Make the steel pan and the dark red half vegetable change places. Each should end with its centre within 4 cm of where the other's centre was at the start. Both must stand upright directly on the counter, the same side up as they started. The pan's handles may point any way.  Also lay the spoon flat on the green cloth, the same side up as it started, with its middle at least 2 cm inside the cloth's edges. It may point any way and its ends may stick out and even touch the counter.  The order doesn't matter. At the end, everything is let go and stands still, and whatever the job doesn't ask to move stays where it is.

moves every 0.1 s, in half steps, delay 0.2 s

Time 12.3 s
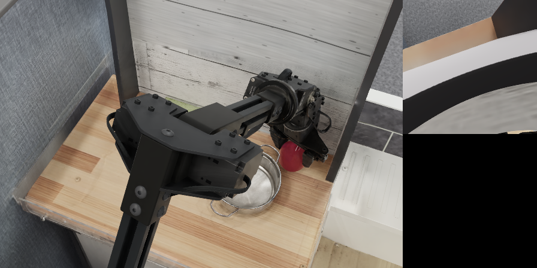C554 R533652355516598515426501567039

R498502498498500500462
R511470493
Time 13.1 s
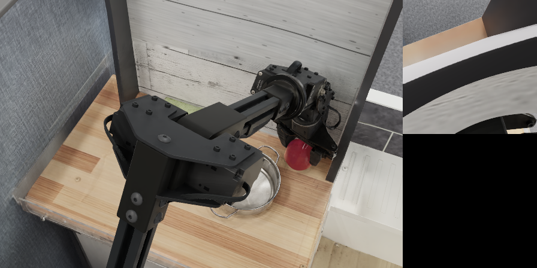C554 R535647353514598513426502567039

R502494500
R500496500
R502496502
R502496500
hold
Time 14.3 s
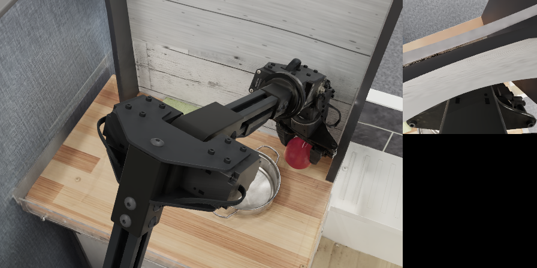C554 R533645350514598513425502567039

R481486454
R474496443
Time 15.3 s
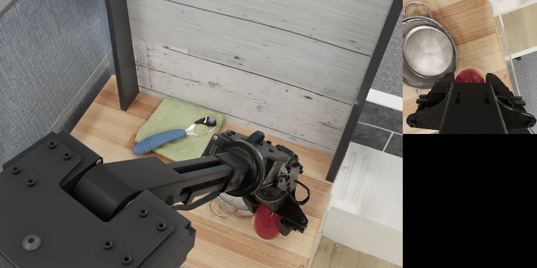C554 R521645324515598513425503566039

R495522489
R491524487
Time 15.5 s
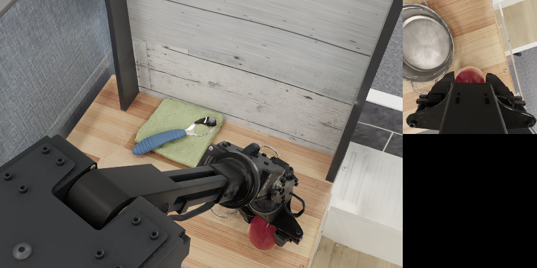C554 R520646322515598513425503566039

R493522489
R495520491
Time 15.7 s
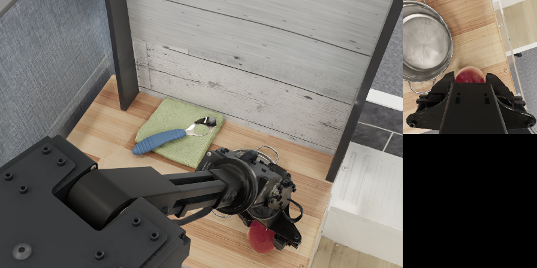C554 R519647321516598514425502566039

R495520491
R495520489
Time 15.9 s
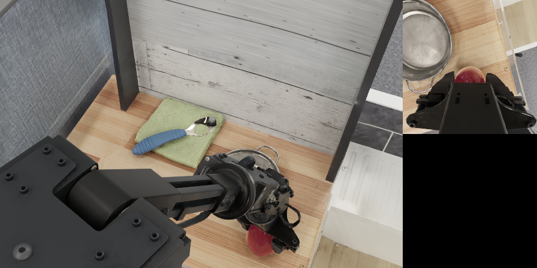C554 R519648320516598515425502566039

R495518489
R495518491
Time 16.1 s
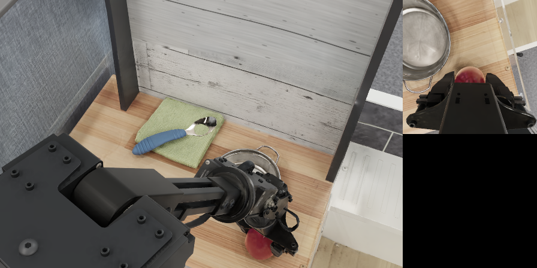C554 R519649320516598515425502566039

R496512496500502502514
R498508498500502502512
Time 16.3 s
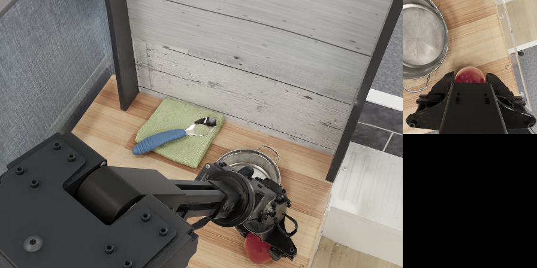C554 R518651319516598515425502566039

R498506498500502502511
R498506498
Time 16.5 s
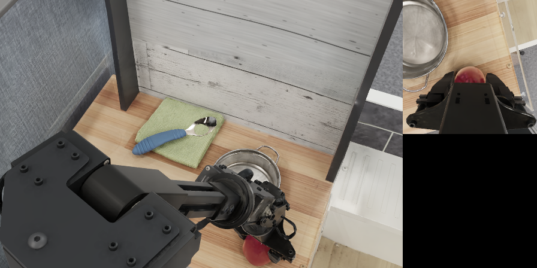C554 R518651319516598515425502566044

R498506498
R498506498
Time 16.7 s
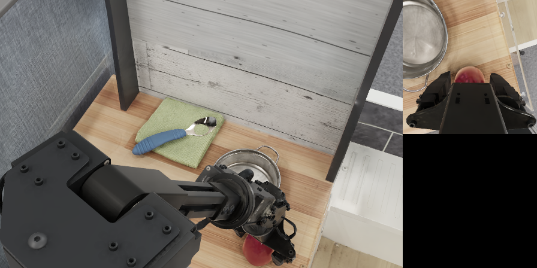C554 R518651319516598515425502566049

R498504498
hold
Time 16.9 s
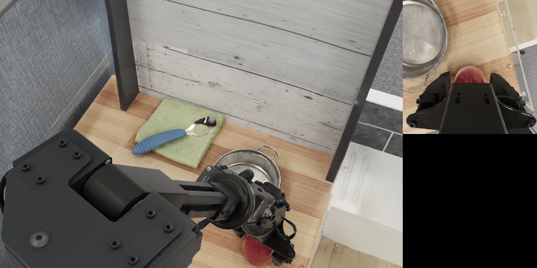C554 R518652319515598515425502566050

hold
hold
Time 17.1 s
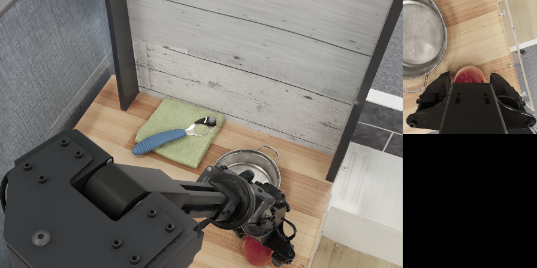C554 R518652318515598515425502566050

hold
R509470509
R516438516
R521450526498488504482
R530462539497476506482
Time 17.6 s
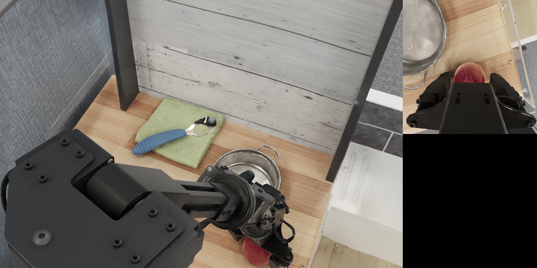C554 R517652317513598513425501566050

R522482543493472511490
R517490546491474511500
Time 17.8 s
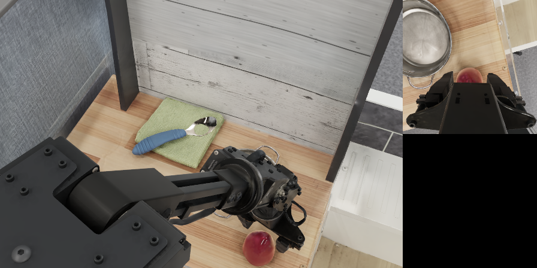C554 R520645321511599513421501561038

R509496531493484505500
R503500530495486506500
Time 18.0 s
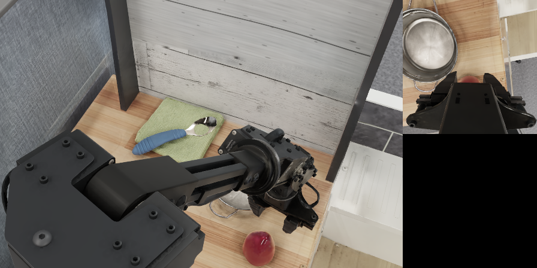C554 R523643325506599510416500554033

R498502534493480507500
R500502536495480508500
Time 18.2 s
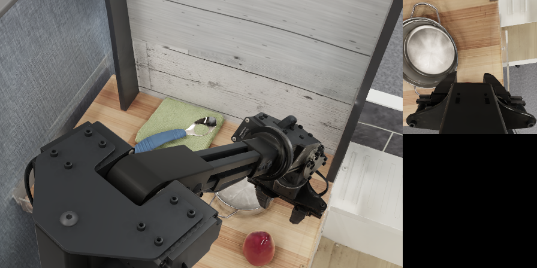C554 R524643327504600509414499550033

R498500522497488506500
R498502516498492504500
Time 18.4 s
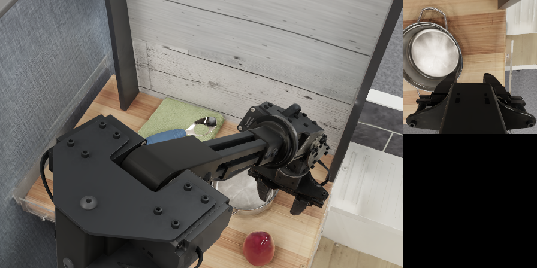C554 R524644331501600507410498544033

R496504518498490504500
R496504520496488504500
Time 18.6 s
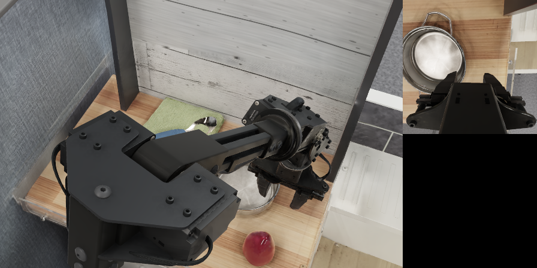C554 R525644332499600506409497542033

R496504518496488504500
R496504518498488504500
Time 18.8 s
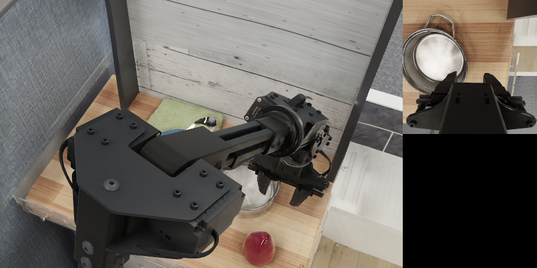C554 R525645334497600505408496539033

R496504518498490504500
R497502514498494504500
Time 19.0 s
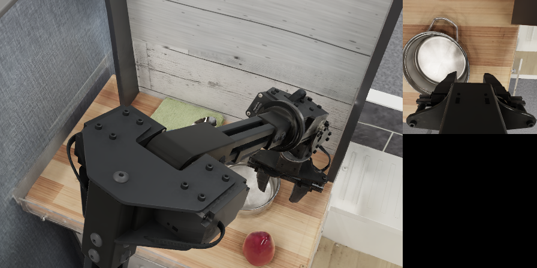C554 R524645335496600503407495535033

R497500508
R496500504
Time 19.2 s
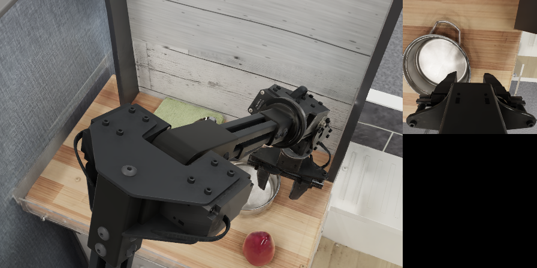C554 R525646336495600503406494533033

R495496506
R498496504
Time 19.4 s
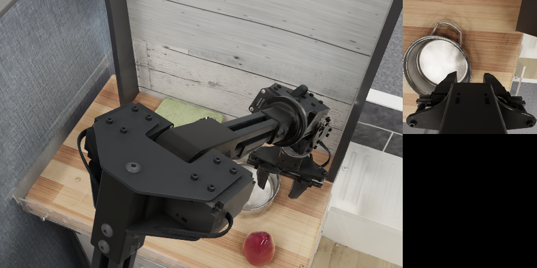C554 R524646337494600502406494533033

R498496504
R498498504
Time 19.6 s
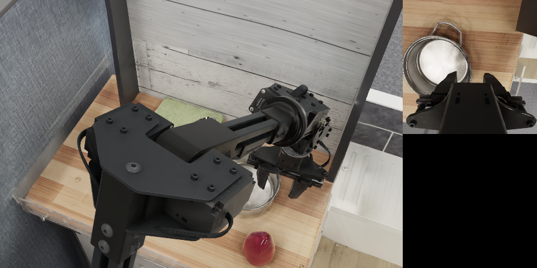C554 R524646337494600502406494533033

hold
hold
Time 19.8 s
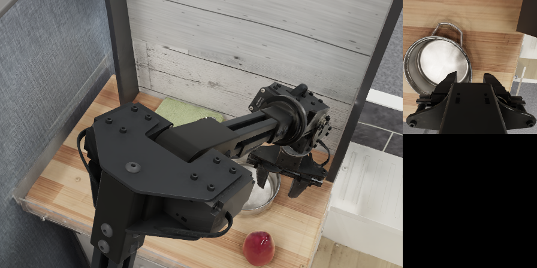C554 R524646337494600502406494532033

hold
hold
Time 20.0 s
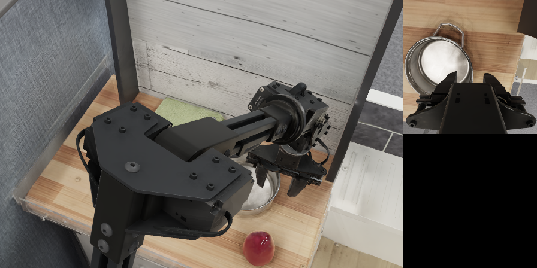C554 R524646337494600502405494532033

R498526500500496500500
R496546500500494500500
R496550500500494500500
R496526500500496500467
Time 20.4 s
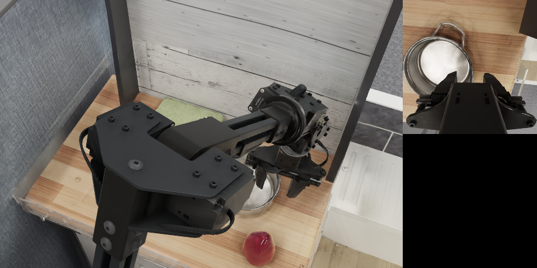C554 R524648337494600502405493530033

R498510498498500500467
R500502500500500498482
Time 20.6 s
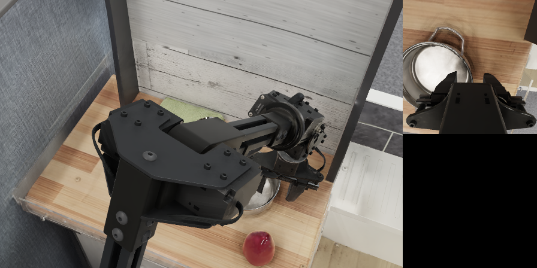C554 R524652338494600502404494528025

R500502498500500498494
R500502498500500498494
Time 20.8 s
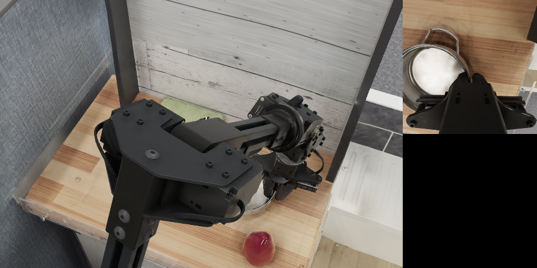C554 R524652338494600502404493528006

R500502498500500498494
R514470500
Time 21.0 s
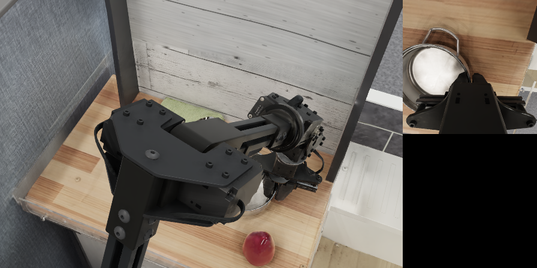C554 R524652338494600502404493528006

R528438501
R522452500
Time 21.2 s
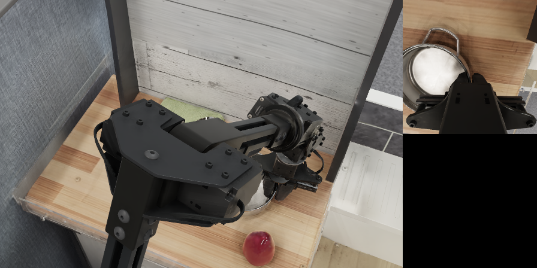C554 R524652338494600502404493528006

R518472504
R508490497
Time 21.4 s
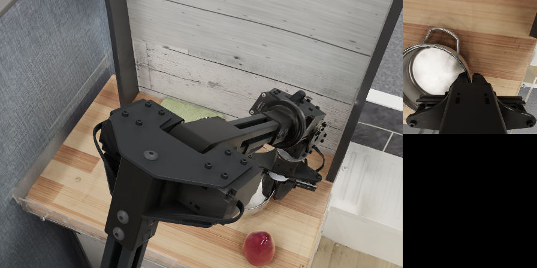C554 R524649338491600500404491528006

R506492497
R508492497
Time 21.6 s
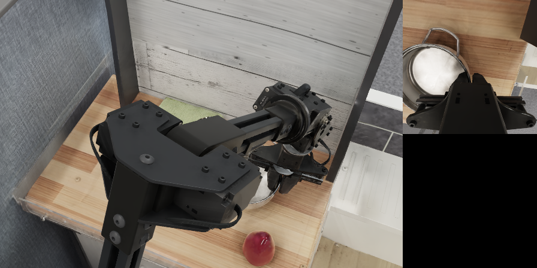C554 R525648338492600501404492528006

R508492497
R506492499
R504494500
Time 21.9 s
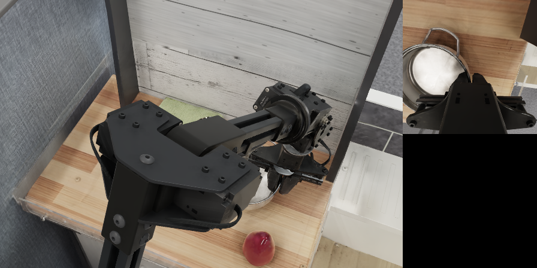C554 R525648338492600501404492528006

hold
hold
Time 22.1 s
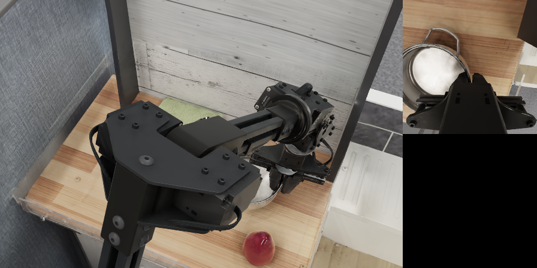C554 R525647338492600501404493528006

hold
hold
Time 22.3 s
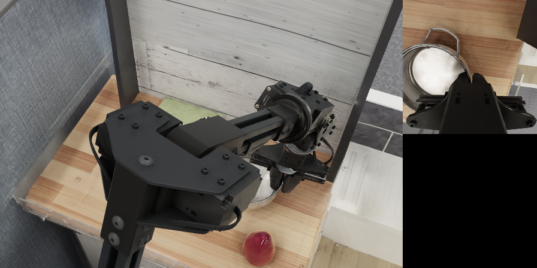C554 R525647338493600501404493528006

R510504503500516500494
R519508508500534500494
R519510506500540502494
R514510503500540502494
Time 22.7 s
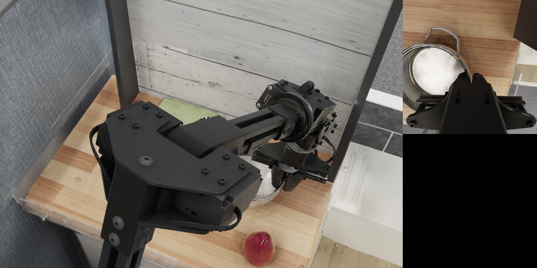C554 R527646339494600502407493535006

R510512503498540502494
R510510503500540502494
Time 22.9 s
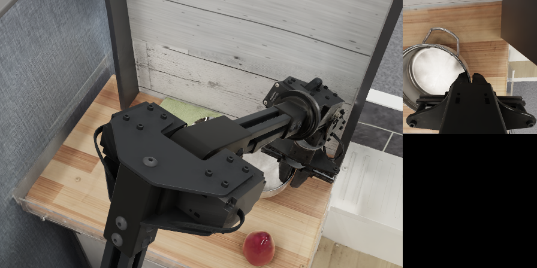C554 R529645339494600504413493549006

R512510503500540502494
R514510502500540500494
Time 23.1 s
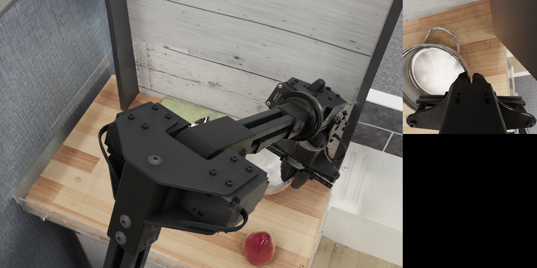C554 R530646339494600504421493561006

R508518503500528500494
R504524502500514500494
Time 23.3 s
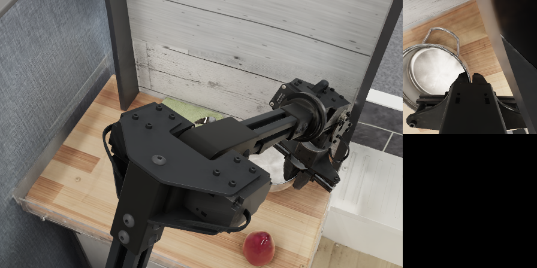C554 R531646339494600504431493572006

R502524502500510500494
R500524500498508502494
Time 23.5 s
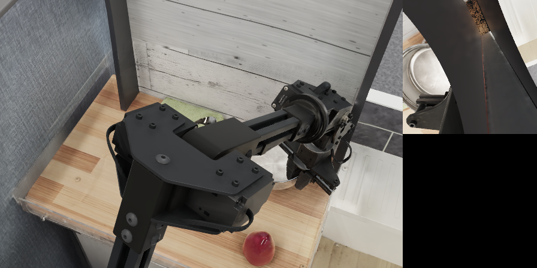C554 R532647340495600505437493577006

R500522500498508502495
R500524500500508500494
